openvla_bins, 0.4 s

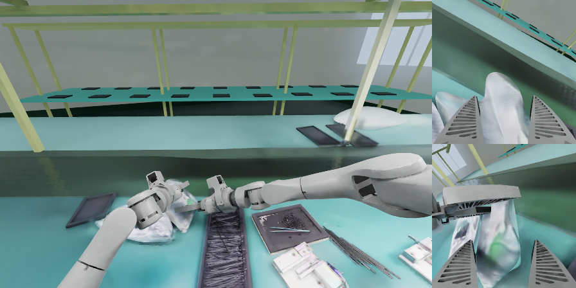R -122 273 762, -78 31 54, 59 6 81, 118. L -182 207 797, 2 11 99, 88 -48 3, 108. Base. Camera 643, -1 -89 -45

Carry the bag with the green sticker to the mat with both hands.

126 128 127 128 127 128 255 129 128 129 128 128 127 231 128 128 128
